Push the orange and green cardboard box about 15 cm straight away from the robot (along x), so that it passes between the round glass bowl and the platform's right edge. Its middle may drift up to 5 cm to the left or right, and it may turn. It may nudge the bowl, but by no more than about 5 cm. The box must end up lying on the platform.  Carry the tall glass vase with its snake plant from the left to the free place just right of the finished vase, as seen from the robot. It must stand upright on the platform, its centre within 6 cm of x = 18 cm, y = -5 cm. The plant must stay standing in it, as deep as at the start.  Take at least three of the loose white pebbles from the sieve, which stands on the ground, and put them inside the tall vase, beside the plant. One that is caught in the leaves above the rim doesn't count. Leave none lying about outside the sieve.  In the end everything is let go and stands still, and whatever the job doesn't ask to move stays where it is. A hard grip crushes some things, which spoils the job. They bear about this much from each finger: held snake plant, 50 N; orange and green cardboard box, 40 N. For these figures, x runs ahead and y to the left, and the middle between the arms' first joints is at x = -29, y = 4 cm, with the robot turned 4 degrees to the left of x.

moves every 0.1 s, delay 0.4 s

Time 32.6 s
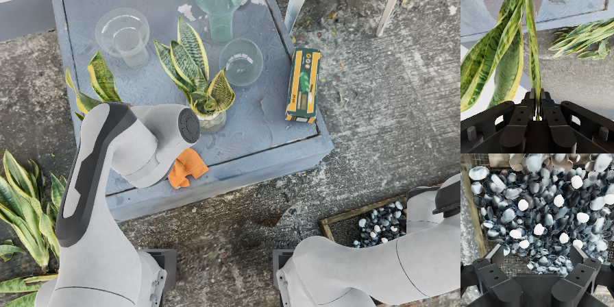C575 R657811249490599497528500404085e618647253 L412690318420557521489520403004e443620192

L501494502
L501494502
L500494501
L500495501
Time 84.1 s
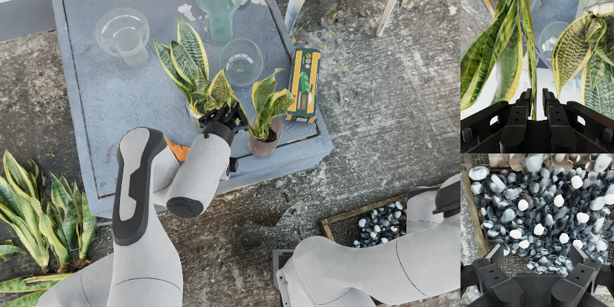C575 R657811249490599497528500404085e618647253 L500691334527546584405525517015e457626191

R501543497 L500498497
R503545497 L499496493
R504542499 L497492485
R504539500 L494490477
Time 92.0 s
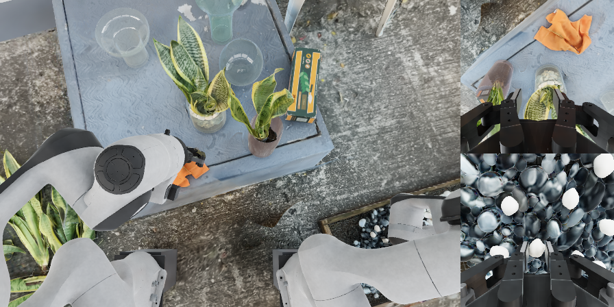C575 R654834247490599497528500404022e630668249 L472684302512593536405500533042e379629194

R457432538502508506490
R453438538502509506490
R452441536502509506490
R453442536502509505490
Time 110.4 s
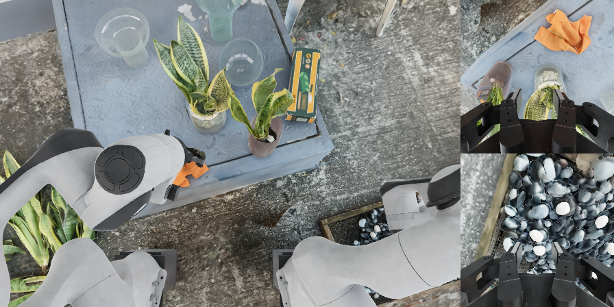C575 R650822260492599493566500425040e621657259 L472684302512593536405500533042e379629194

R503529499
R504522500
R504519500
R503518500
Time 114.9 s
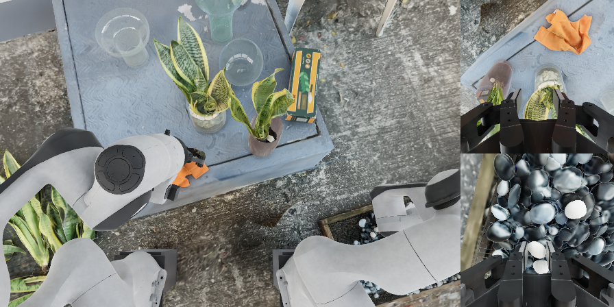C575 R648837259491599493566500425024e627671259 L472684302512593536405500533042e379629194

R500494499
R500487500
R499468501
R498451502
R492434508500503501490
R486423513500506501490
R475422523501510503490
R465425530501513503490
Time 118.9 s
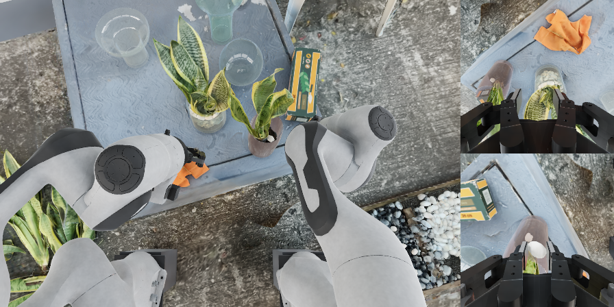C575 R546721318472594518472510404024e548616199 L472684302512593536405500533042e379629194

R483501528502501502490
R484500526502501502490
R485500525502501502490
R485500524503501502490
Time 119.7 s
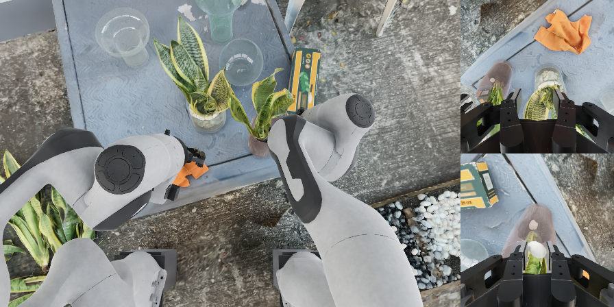C575 R538722324473595517472509405024e548614205 L472684302512593536405500533042e379629194

R493499518
R493499518
R493499518
R494500515
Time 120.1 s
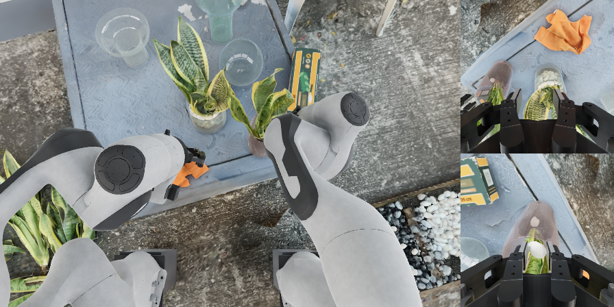C575 R536723325473595518471510405024e548614207 L472684302512593536405500533042e379629194

R496500511
R498501506
R501500502
R502499500
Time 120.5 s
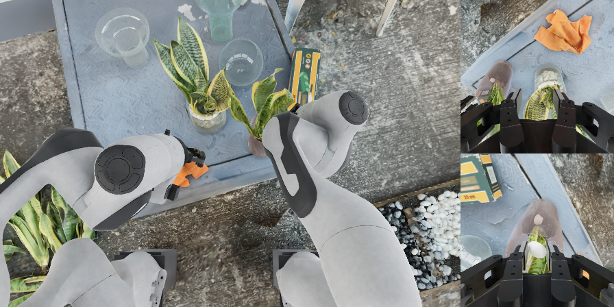C575 R535722327473594520471511405024e549614208 L472684302512593536405500533042e379629194

R502498498
R502498498
R502498498
R502498498
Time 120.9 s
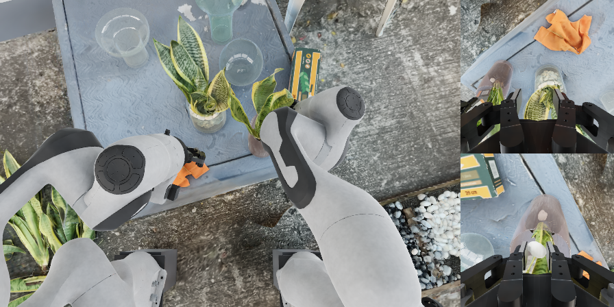C575 R534723330472594520470511405024e549613211 L472684302512593536405500533042e379629194

R502498498
R501498497
R501498497
R500498497
R501499497
R501500497
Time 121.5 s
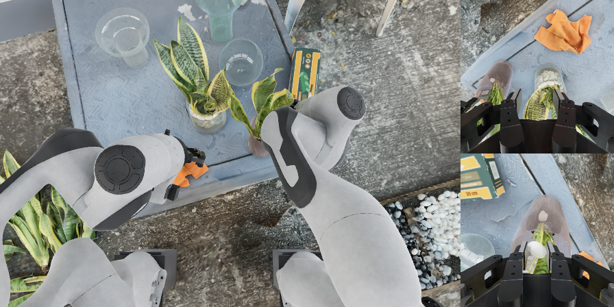C575 R534723330472594520470511405024e549613211 L472684302512593536405500533042e379629194

R501501497
R501502496
R501502497
R500501498
hold
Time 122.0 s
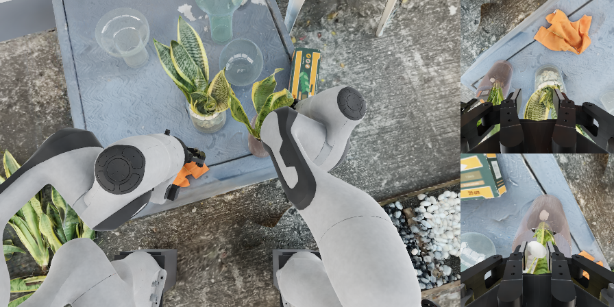C575 R534722330472594521470512405024e549613211 L472684302512593536405500533042e379629194

hold
hold
R499501500
R499503500
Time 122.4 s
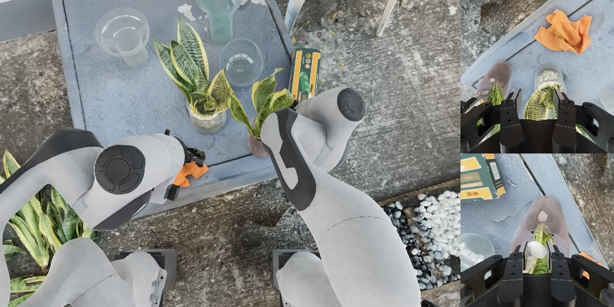C575 R535722329472594520471512405024e549613210 L472684302512593536405500533042e379629194

R498506500
R497508501
R496510502
R496512504
R496513506
R496515507
R495516508
R494517509
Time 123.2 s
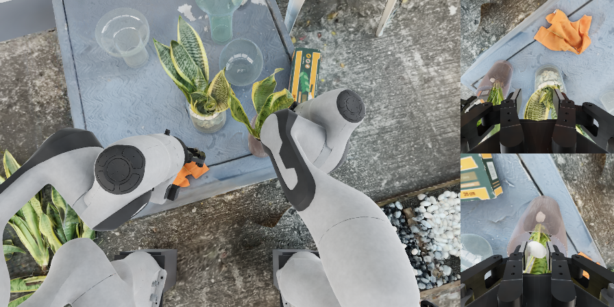C575 R534723329472594520471511405024e549613210 L472684302512593536405500533042e379629194

R495515509
R494515509
R494515509
R494515509
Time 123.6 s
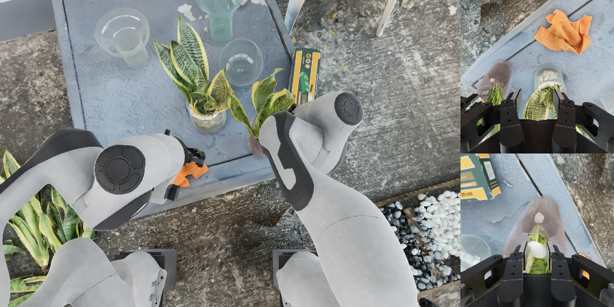C575 R534725328472594520471511405024e549613211 L472684302512593536405500533042e379629194

R493517509
R493516508
R494513508
R495510507
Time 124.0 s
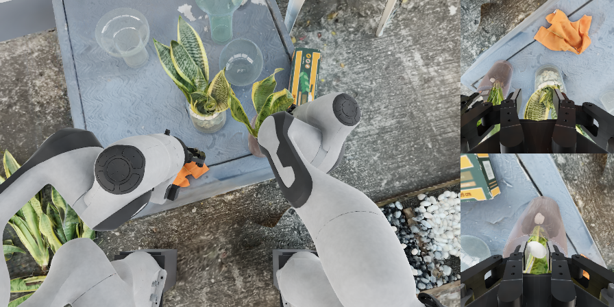C575 R533727328472594520471511405024e549613213 L472684302512593536405500533042e379629194

R496509507
R496508507
R496508507
R496508507
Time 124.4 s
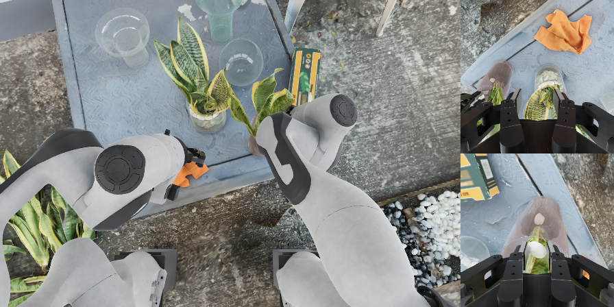C575 R533729329472594520471511405024e549613214 L472684302512593536405500533042e379629194

R497505505
R498502504
R500500503
R501498502
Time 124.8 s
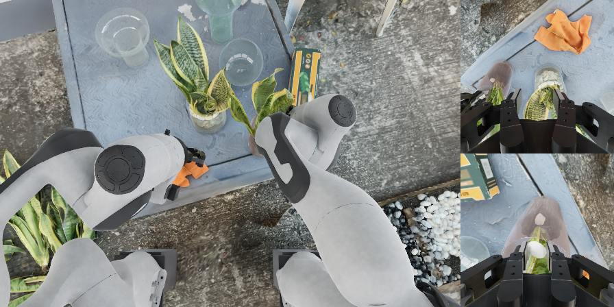C575 R532730329472594520471512405024e549613216 L472684302512593536405500533042e379629194

R501497502
R501497501
R500497500
R499498500
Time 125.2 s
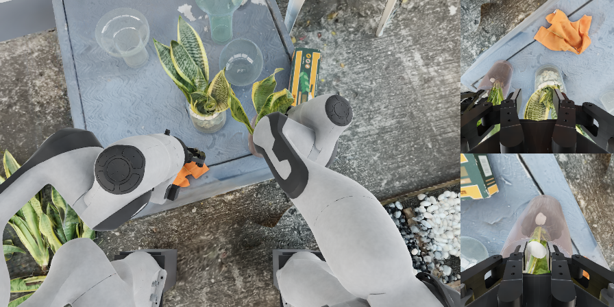C575 R531732330472594520471511405024e550613218 L472684302512593536405500533042e379629194

hold
hold
hold
hold
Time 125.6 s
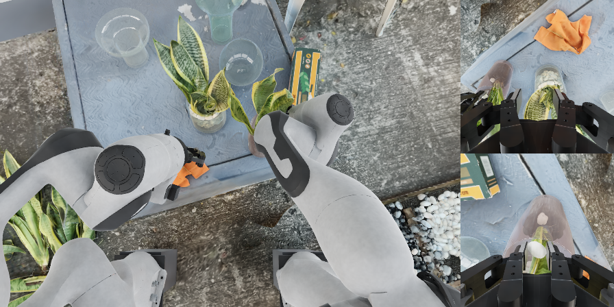C575 R532731331472594520470512405024e550612218 L472684302512593536405500533042e379629194

hold
hold
hold
hold
R501500498499500500514
R501500498499500500508
R501499499500500500508
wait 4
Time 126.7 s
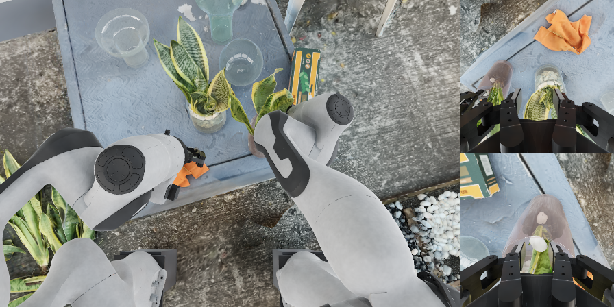C575 R531731331472594520470511405032e550612218 L472684302512593536405500533042e379629194

hold
hold
hold
hold
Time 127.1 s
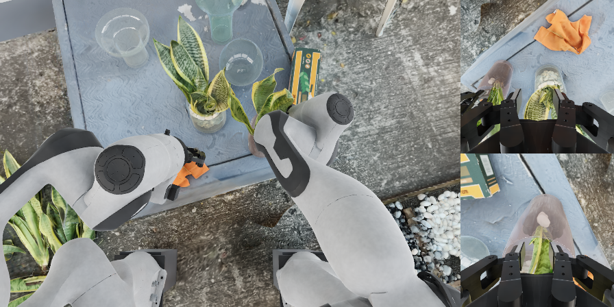C575 R532731331472594520470511405032e550612218 L472684302512593536405500533042e379629194

R502493498
R504487497
R510475494
R516465491
R532468481
R545475472
R557491463500500498500
R564505457
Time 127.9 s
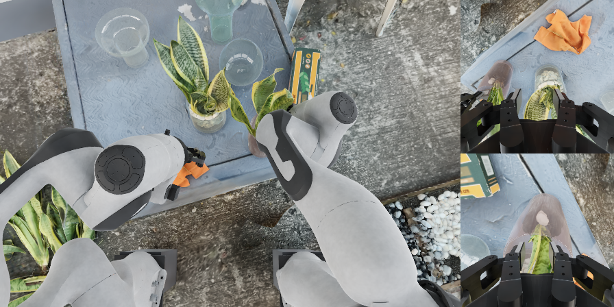C575 R532728330471594520471511405032e550613215 L472684302512593536405500533042e379629194

R565521456499498497500
R564531459498497497500
R561541463498495497500
R560547466497495496500
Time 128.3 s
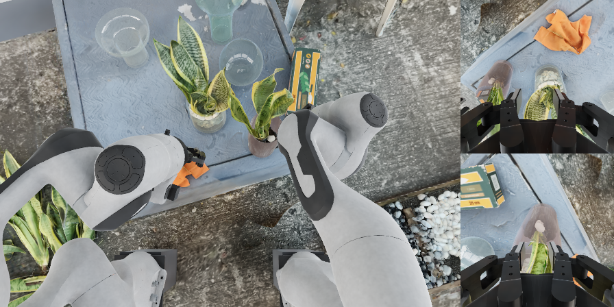C575 R544720324470593520471511405032e549614204 L472684302512593536405500533042e379629194

R559552469497494496500
R560555472497494495500
R561558474497494495500
R562560473497494495500
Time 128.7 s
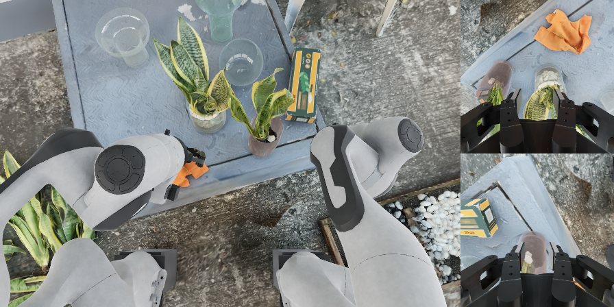C575 R563727311470594518475510404032e550615199 L472684302512593536405500533042e379629194

R562561472496494495500
R562562470496494495500
R561562469495493494500
R561561468495493494500
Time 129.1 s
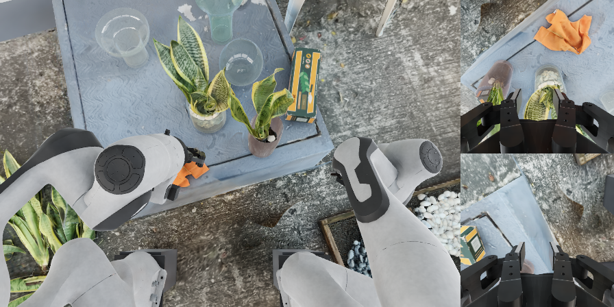C575 R580740302472595515482510402032e553614206 L472684302512593536405500533042e379629194

R561561468495492494500
R561561468495492494500
R561562468495493494500
R560563467495493494500
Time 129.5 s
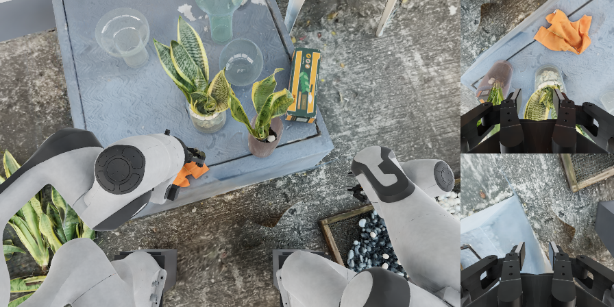C575 R596756292474596512489510401032e562612220 L472684302512593536405500533042e379629194

R559564465495493494500
R558565463495492494500
R556566461495492494500
R554567461495492494500
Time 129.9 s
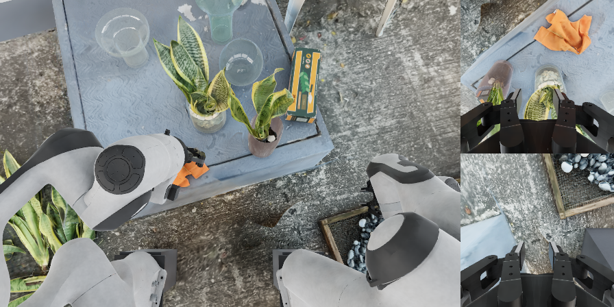C575 R611770282477597509498508400032e573615236 L472684302512593536405500533042e379629194

R549566462495492495500
R546565463496492495500
R539564469497493495500
R532562474497494495500
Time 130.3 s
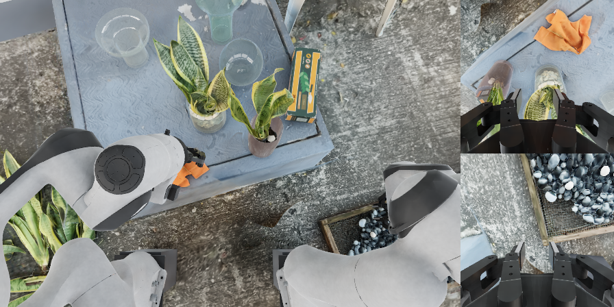C575 R627785270482598504507506400032e588624251 L472684302512593536405500533042e379629194

R522559482498496497500
R515557488498497497500e549551496
R508550495
R505544499
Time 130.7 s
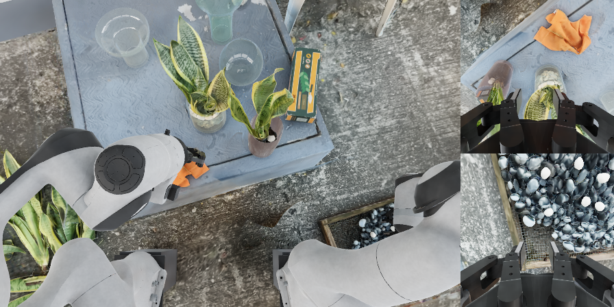C575 R640800258487599500516502401032e604636256 L472684302512593536405500533042e379629194

R502534501
R502527502
R502519502
R502514502
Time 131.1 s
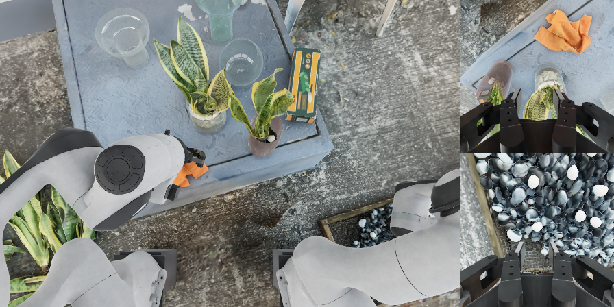C575 R644812253488599498519500402032e616647255 L472684302512593536405500533042e379629194

R502511502
R501510502
R500510501
R500508500
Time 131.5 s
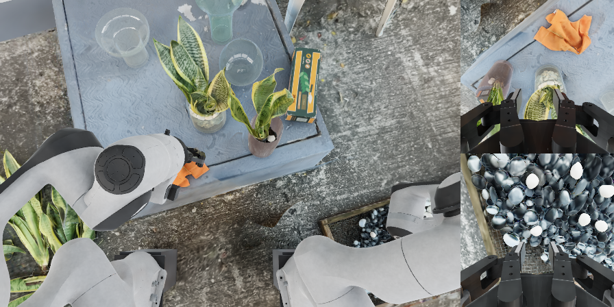C575 R644818253488599498519500402032e620653255 L472684302512593536405500533042e379629194

R500506499
R501502499
hold
R501497501
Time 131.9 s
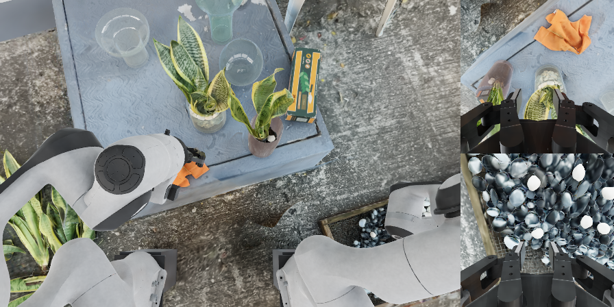C575 R645820253490599498520500402032e622654254 L472684302512593536405500533042e379629194

R500497501
R499497500
R499497500
R499497500
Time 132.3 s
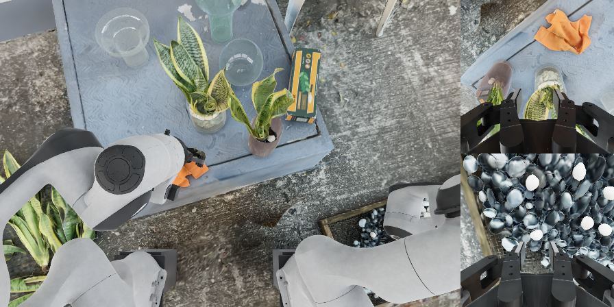C575 R645822253490599497519500402032e623656254 L472684302512593536405500533042e379629194

R499497500
R499497500
R499497500
R498503500500500500508
R498508500500500500508
R497519499500500500507
R496528498
R496531496
R498534496
R500532498
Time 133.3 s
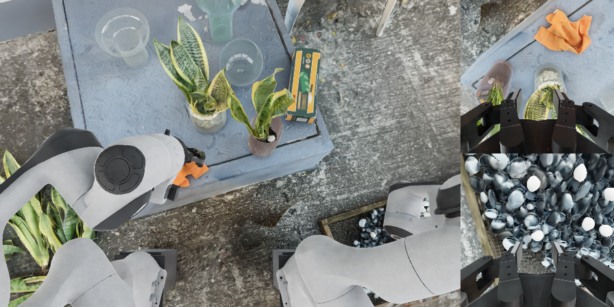C575 R645822253490599498520500402040e623656254 L472684302512593536405500533042e379629194

R501529499
R502522500
R502520500
R502518500
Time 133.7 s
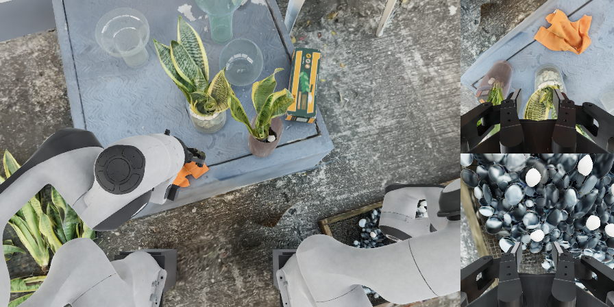C575 R643826253490599498520500402040e626660253 L472684302512593536405500533042e379629194

R502518500
R501518500
R501518499
R501519499
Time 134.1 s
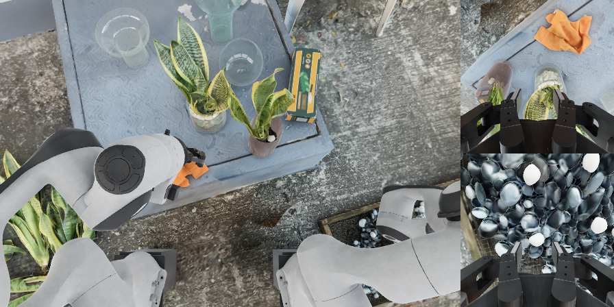C575 R643831253490599498520500402040e628665253 L472684302512593536405500533042e379629194

R501516499
R501514499
R501512499
R501511499
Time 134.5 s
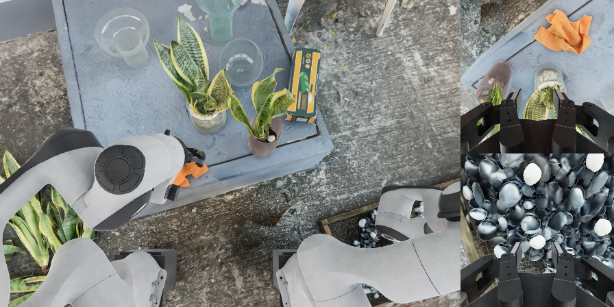C575 R643833253490599498519500402040e629668252 L472684302512593536405500533042e379629194

R501510499
R501510499
R501509499
R501507499
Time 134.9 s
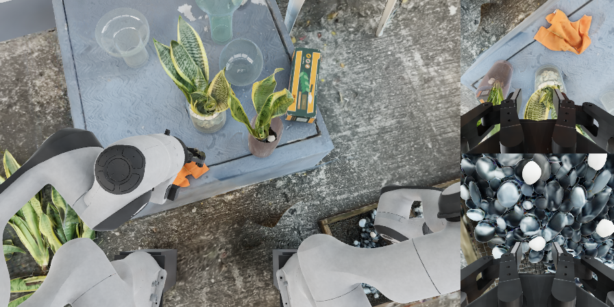C575 R643835253490599498519500402040e630669252 L472684302512593536405500533042e379629194

R501505500
hold
hold
R500497501
R500497501
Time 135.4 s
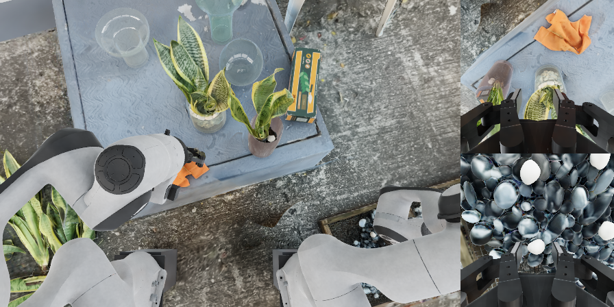C575 R643837253490599498519500402040e631671252 L472684302512593536405500533042e379629194

R500497500
R500497500
R500497500
R500497500
R500497500
R500497500
R500497500500500500460
R499498499500500501460
R499498499500500501463
R498499499500500501478
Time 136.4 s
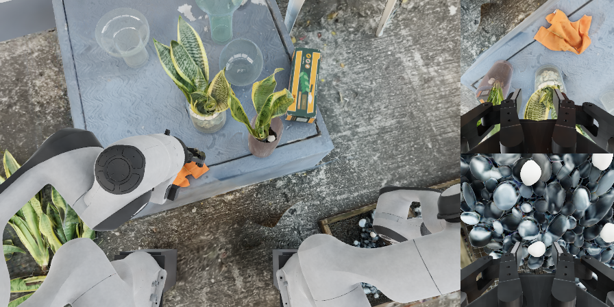C575 R643838253490599498519500402040e631672252 L472684302512593536405500533042e379629194

R497499498500500501479
R497499498500500501479
R497499498
R497499499
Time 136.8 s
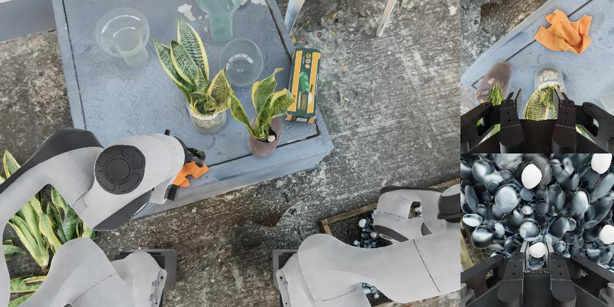C575 R644837253490600498519500402022e631672252 L472684302512593536405500533042e379629194

hold
hold
hold
hold
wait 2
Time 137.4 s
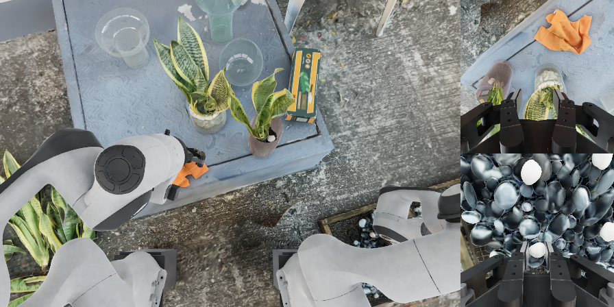C575 R643837253490599498519500402022e631672252 L472684302512593536405500533042e379629194

hold
hold
R500494500
R500488500
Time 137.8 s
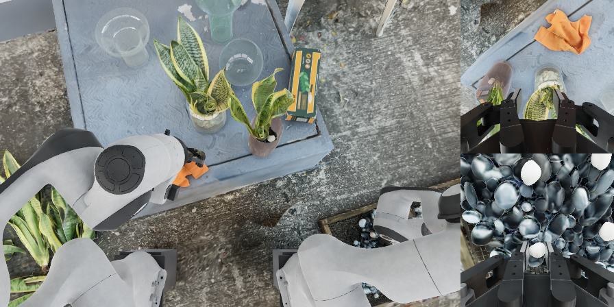C575 R643837253489599498519500402022e630671252 L472684302512593536405500533042e379629194

R500468501
R499451502
R493434509500502501490
R487422515500504501490
R476421527500507502490
R467425536500509503490
R460431541501511503490e431435510
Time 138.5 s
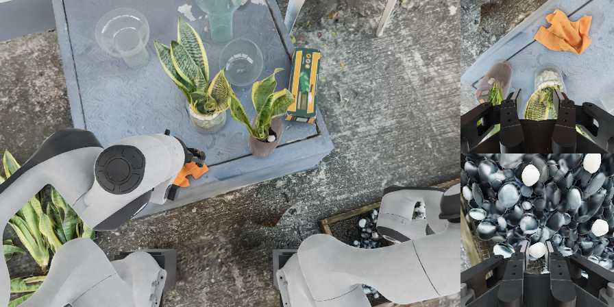C575 R643830252489599498520501402022e627664252 L472684302512593536405500533042e379629194

R457436542501511503490e432442502
R457440539501511503490
R458441536501511503490
R459441535501511503490
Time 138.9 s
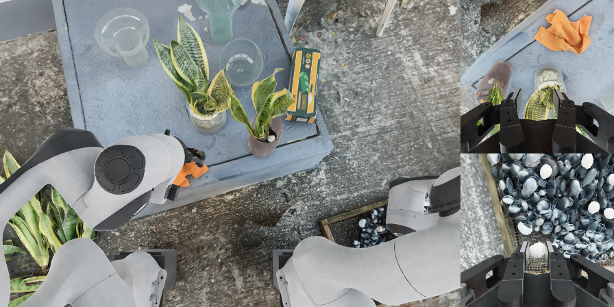C575 R639812258486599500518502402022e615646256 L472684302512593536405500533042e379629194

R458441536501510502490
R457441537501510502490
R456441537502510502490
R455441536503510502490
